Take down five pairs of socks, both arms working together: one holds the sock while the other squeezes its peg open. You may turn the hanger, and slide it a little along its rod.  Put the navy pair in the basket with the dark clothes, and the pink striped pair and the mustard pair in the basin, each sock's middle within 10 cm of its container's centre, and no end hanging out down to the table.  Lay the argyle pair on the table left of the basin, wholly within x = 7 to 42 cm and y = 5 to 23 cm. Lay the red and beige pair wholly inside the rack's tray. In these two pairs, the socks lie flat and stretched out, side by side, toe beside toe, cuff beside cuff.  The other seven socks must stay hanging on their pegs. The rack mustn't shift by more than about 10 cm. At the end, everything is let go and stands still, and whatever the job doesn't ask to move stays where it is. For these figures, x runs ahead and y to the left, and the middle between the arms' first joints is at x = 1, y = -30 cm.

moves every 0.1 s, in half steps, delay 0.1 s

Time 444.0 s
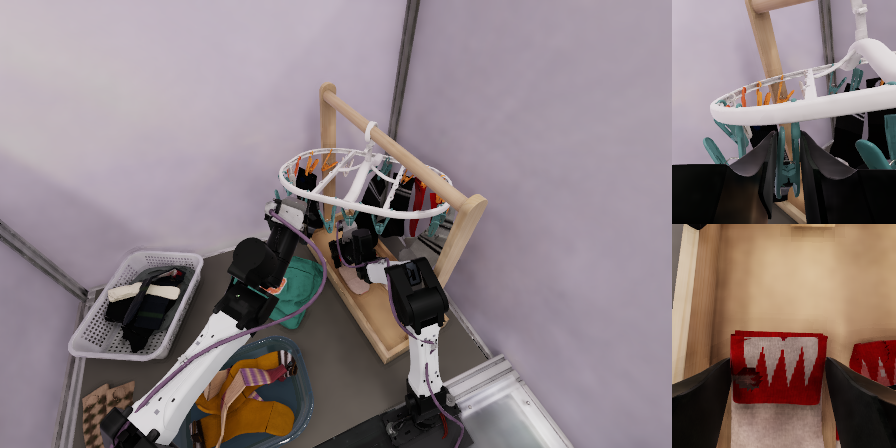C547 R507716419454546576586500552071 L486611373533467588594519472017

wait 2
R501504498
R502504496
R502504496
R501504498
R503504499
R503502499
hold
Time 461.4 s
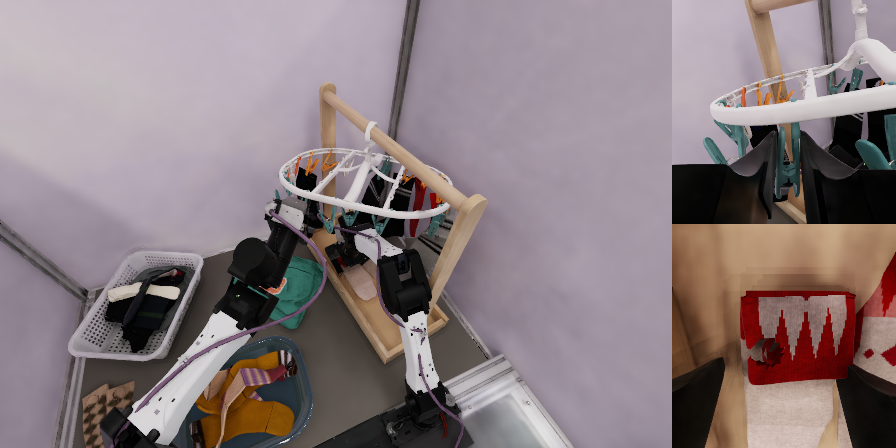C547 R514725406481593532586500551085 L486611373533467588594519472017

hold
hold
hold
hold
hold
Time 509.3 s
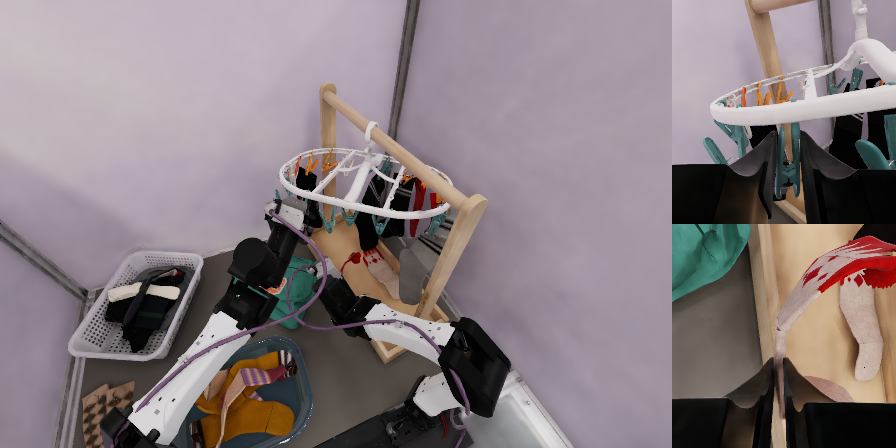C547 R508698370492552585583456534004 L486611373533467588594519472017

R566532564526520468497
R558522563525518471497
R554516563527516477497
R551518556524516480497
R545516543520514482497
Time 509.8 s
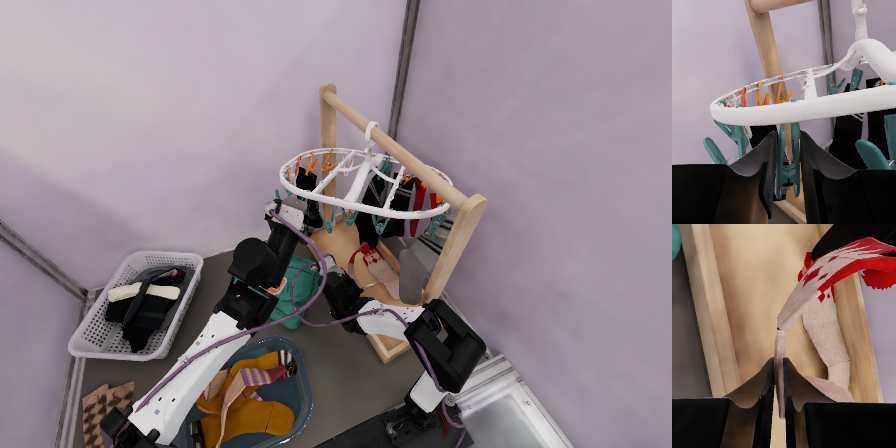C547 R516705382506543590577441523004 L486611373533467588594519472017

R538512533517512485497
R535510525515512489497
R532508516513512490497
R531512509508510492497
R531514504506510492497
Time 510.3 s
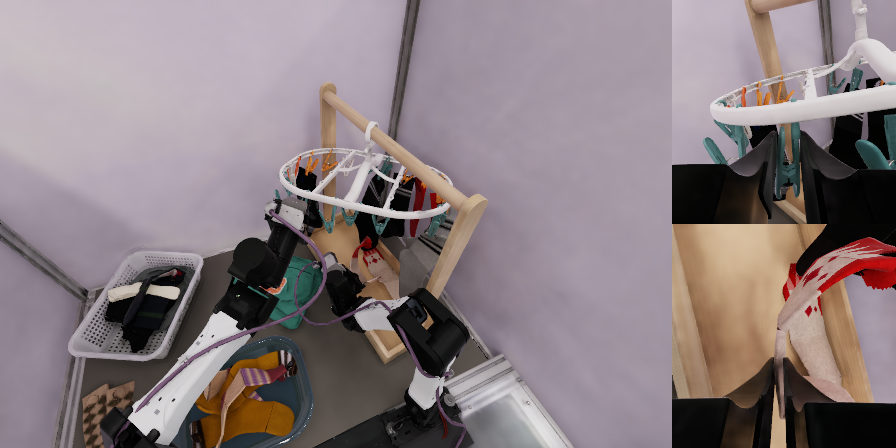C547 R518707388509536593575436518004 L486611373533467588594519472017

R532520502505510493497
R532524500503510493497
R530528500502508494497
R529520497502508494497
R526514496502508494497
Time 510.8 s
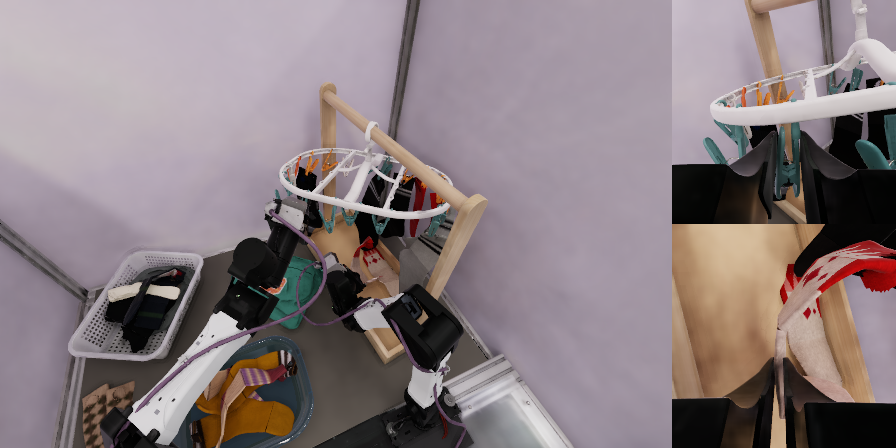C547 R519709390510535593575435516004 L486611373533467588594519472017

R522510494502506494497
R520510493500506496497
R521512491500506496497
R521514491500508496497
R521512491500506496497
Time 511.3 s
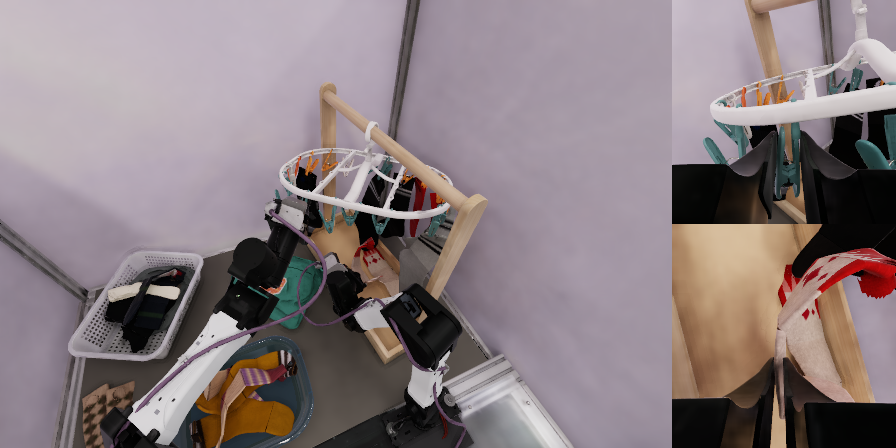C547 R520710389510535593575435516004 L486611373533467588594519472017

R518506494500506496497
R512500498
R506496500
R502496501
hold
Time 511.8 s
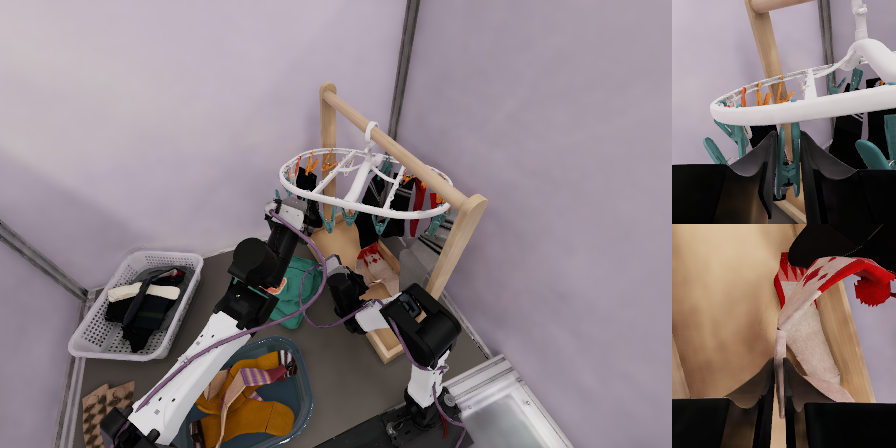C547 R522711389514535593574434514004 L486611373533467588594519472017

hold
hold
hold
hold
hold
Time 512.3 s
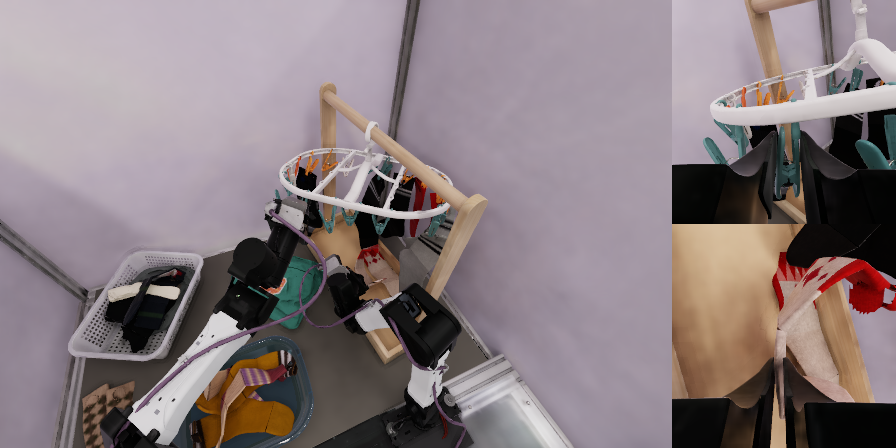C547 R522711389514534593574434514004 L486611373533467588594519472017

hold
hold
hold
hold
hold
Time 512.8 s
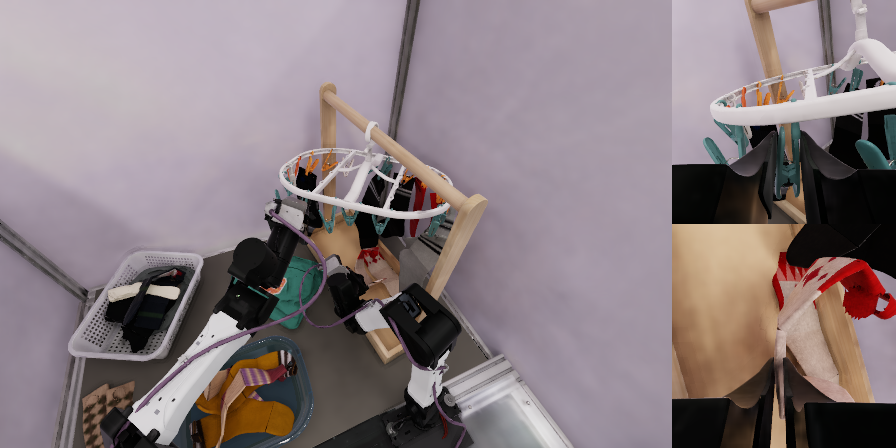C547 R522711389514534593574434514004 L486611373533467588594519472017

hold
hold
hold
hold
hold
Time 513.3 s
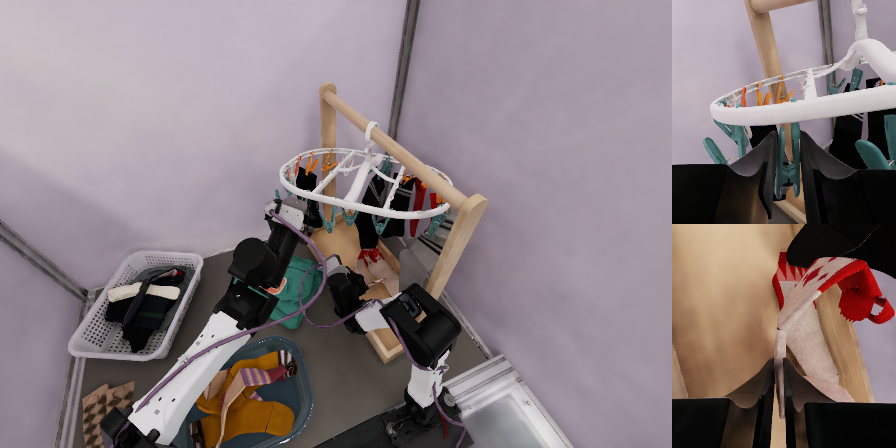C547 R522711389514534593574434514004 L486611373533467588594519472017

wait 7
R497498503487500495497
R496496505475500487497
R494494508464500483497
R495494507458500482497
R498506499456500482497
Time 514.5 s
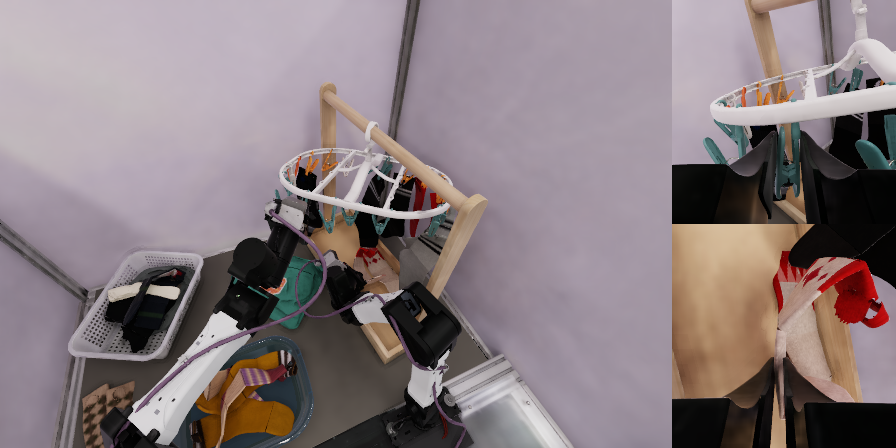C547 R521708392517543588568430521004 L486611373533467588594519472017

R503518493454500481497
R505536489458500480497
R505550487464500483497
R506552485470500488497
R504544491480500492497
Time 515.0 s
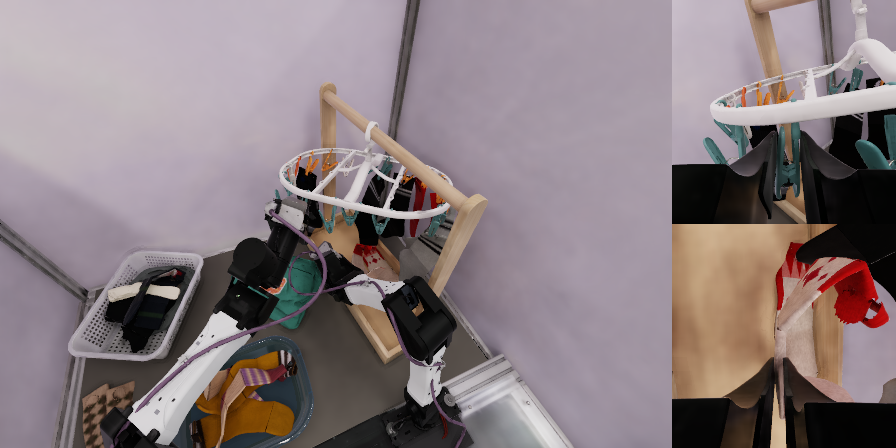C547 R521710392523558578560428535004 L486611373533467588594519472017

R499532497486500496497
R494528504490502498497
R493524506492502499497
R494520504
R497514501
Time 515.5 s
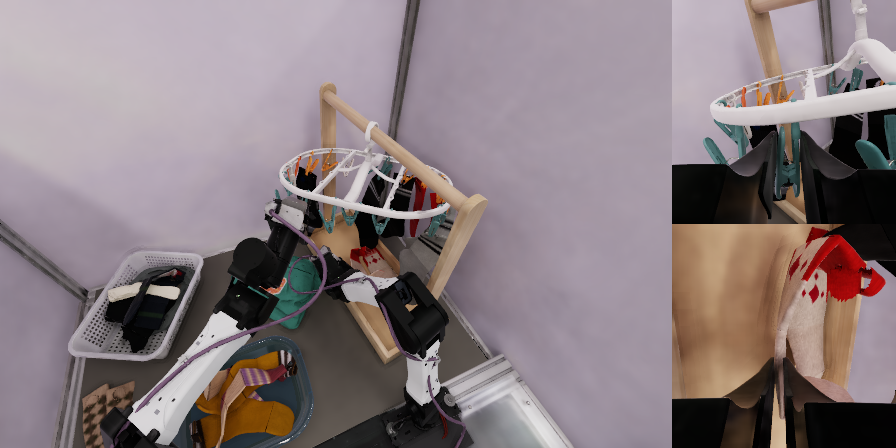C547 R521714392525561575557428540004 L486611373533467588594519472017

R497510501
R497510501
R497510501
R498510499
R498510499
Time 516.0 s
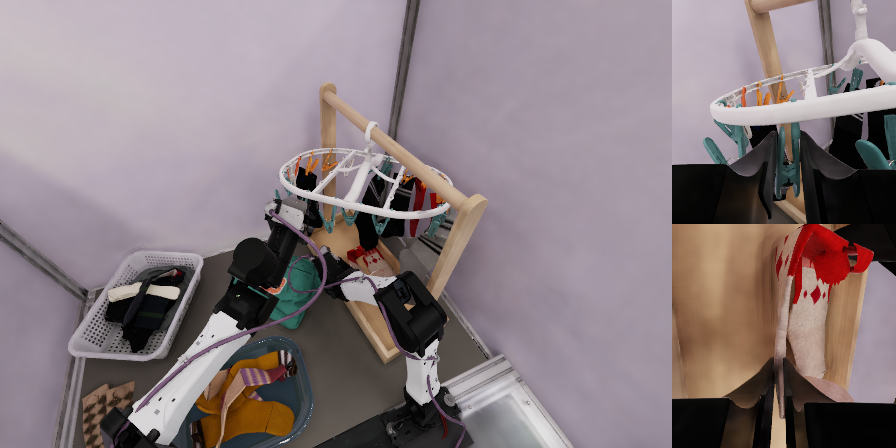C547 R521714393525562575558429539004 L486611373533467588594519472017

R499508497
R498504499
hold
hold
R500502500499498502514
R498502499499498502513
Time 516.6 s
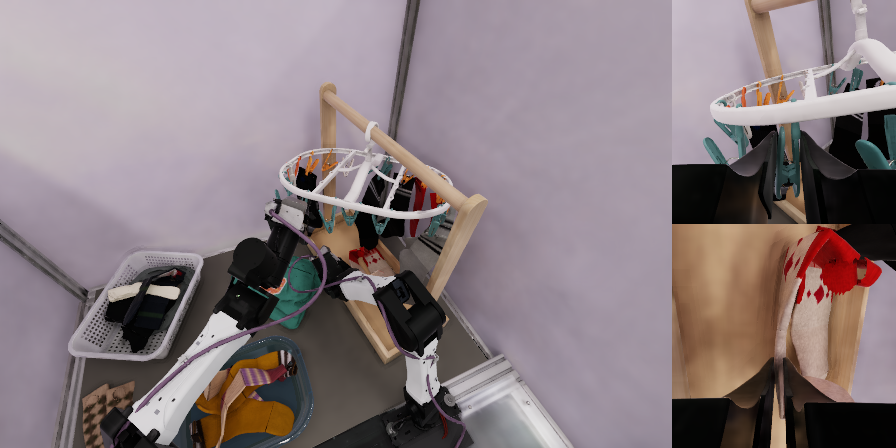C547 R521715392525562574558429540004 L486611373533467588594519472017

R498502499499498502511
hold
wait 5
R497486486
R494472472
R489456459
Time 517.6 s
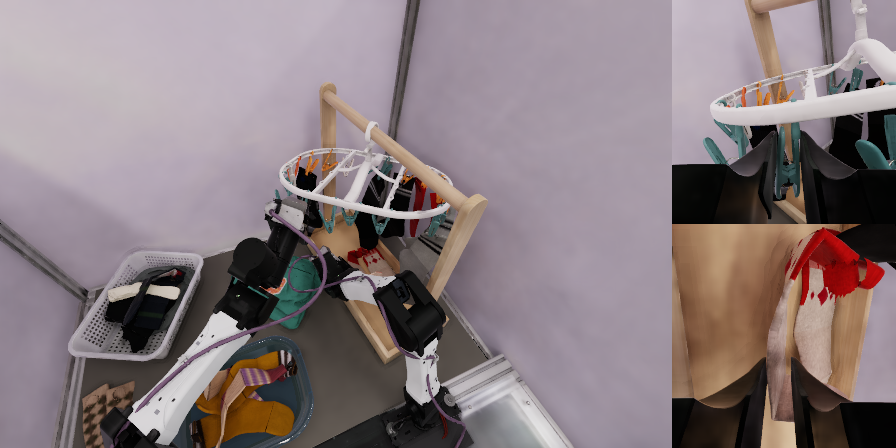C547 R520715392524563574559430541016 L486611373533467588594519472017

R489440448
R488432452499502502500
R493434460495504507500
R500450489487506516494
R499458513480506528494
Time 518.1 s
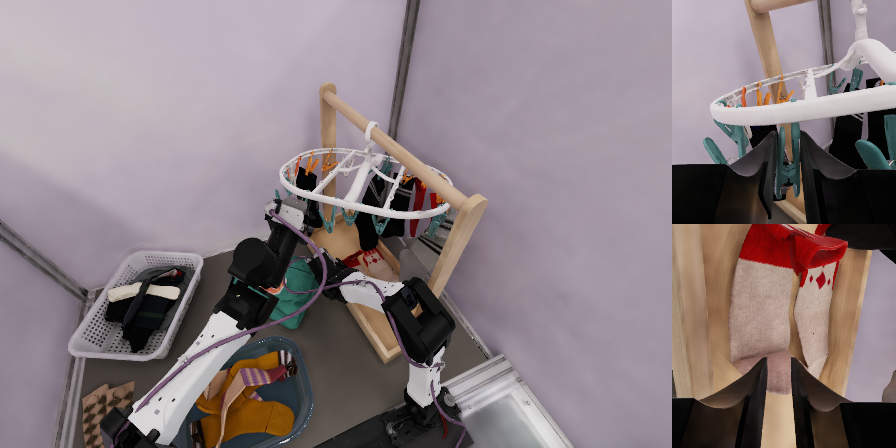C547 R518708386522566572561433543015 L486611373533467588594519472017

R496470516482504527495
R498478516479502530500
R494490510475500529500
R487490510475498529500
R488492508480498522500
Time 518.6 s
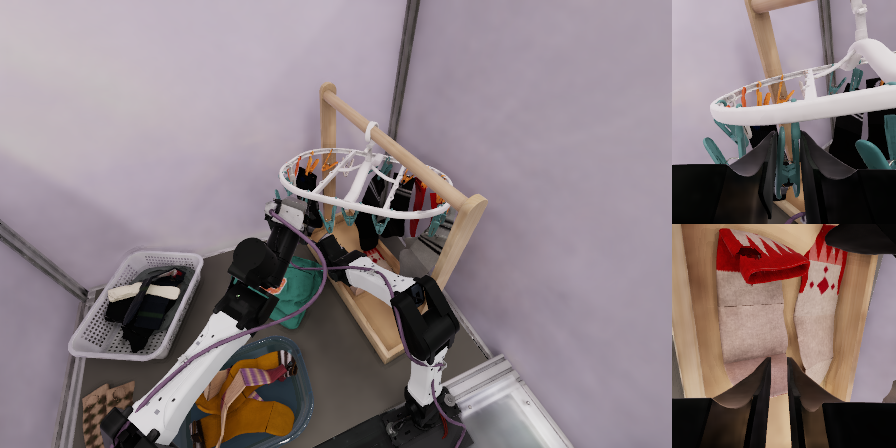C547 R518703391511576564572450547010 L486611373533467588594519472017

R490502504482498518490
R488508502480496518490
R488502508479498519500
R490496513481498520500
R489494511483498519500
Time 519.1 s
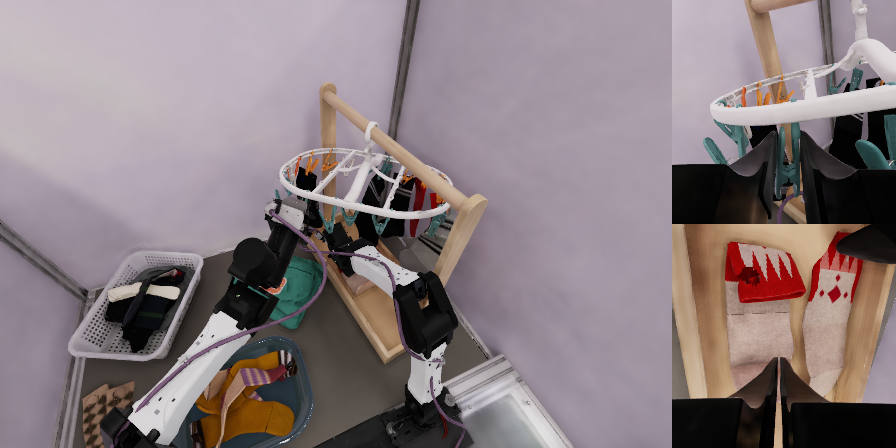C547 R518703393504582557577461551000 L486611373533467588594519472017

R489498500486498514500
R490500494490498509500
R490500494493498506500
R493498497496498505500
R494498498
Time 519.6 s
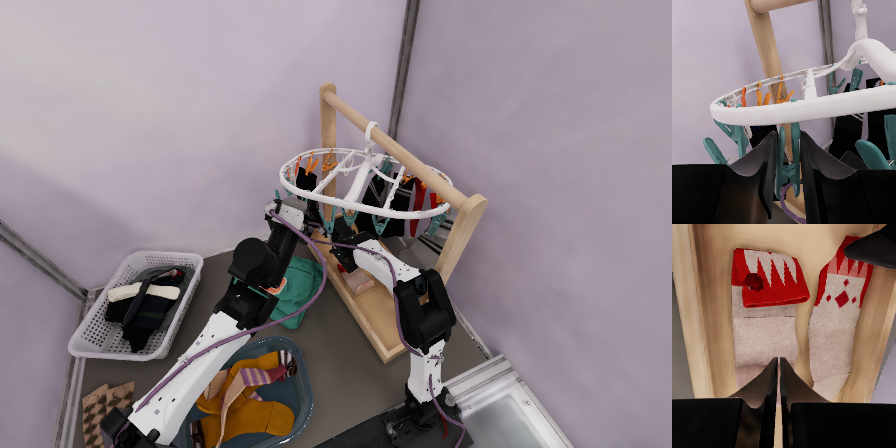C547 R517703394498585552578469553000 L486611373533467588594519472017

R496496500
R497496501
hold
hold
hold
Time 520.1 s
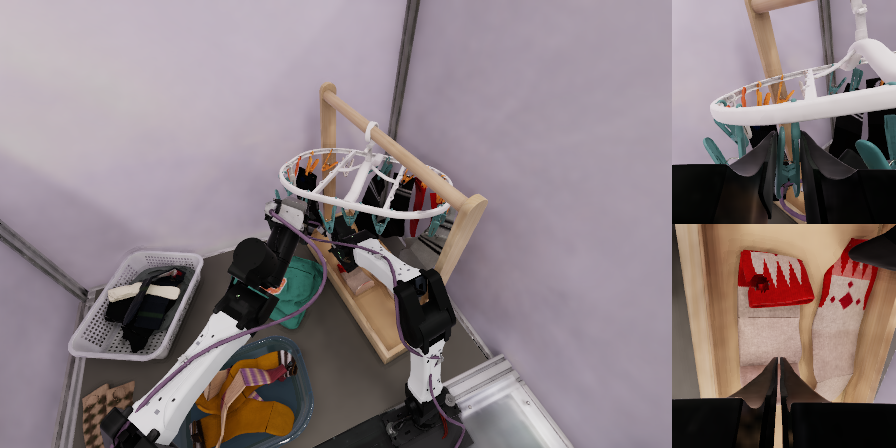C547 R516703394497586552579470554000 L486611373533467588594519472017

hold
R505522504
R508544508
R513564510
R516580509
R514582508
R508570512
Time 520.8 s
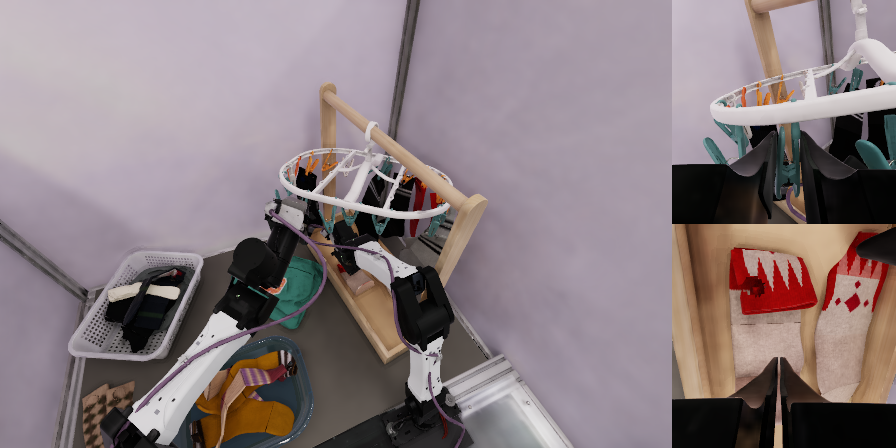C547 R519712395498586550580471552000 L486611373533467588594519472017

R501552513
R498540516503496499500
R496532516
R496532516
R496520514503494499500
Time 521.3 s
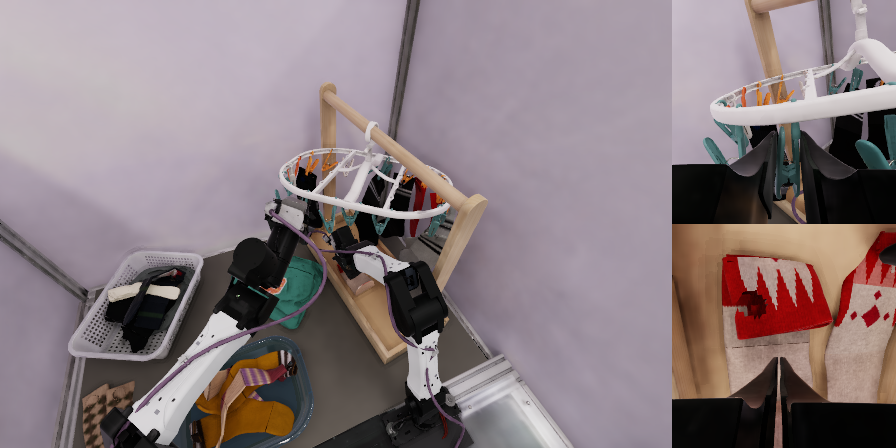C547 R519720397499587549580472552000 L486611373533467588594519472017

R495510517504494500500
R494504519506494500500
R493508521506496500500
R493510523506496500500
R493506523506496500500
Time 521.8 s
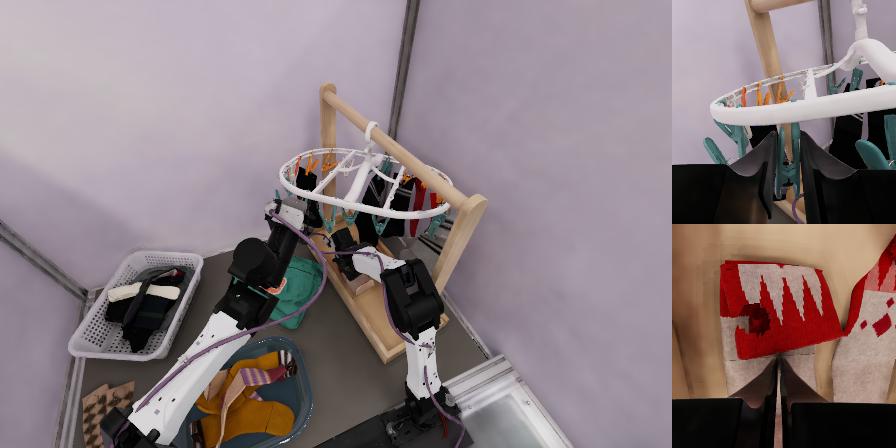C547 R519723398499587549580472553000 L486611373533467588594519472017

R492504518506496500500
R495504513504496500500
R496504509503496499500
R497504507
R497504507
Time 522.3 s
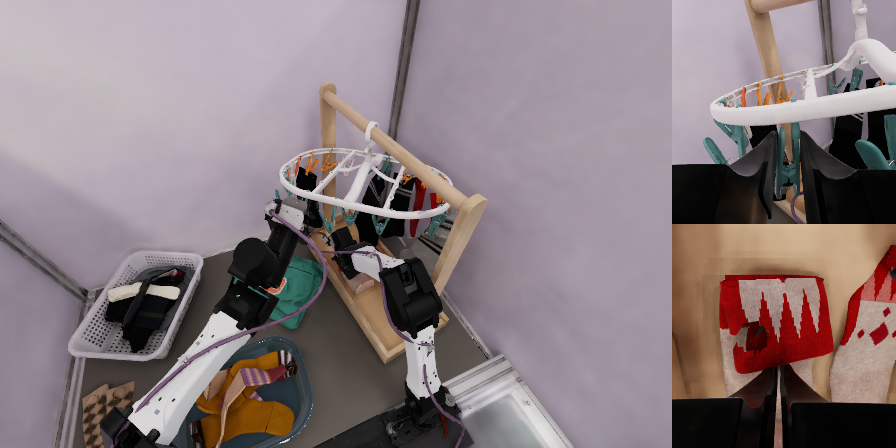C547 R518723400498586550580471552000 L486611373533467588594519472017

R498504506
R498504504
R498504504
R499504502
R501504498
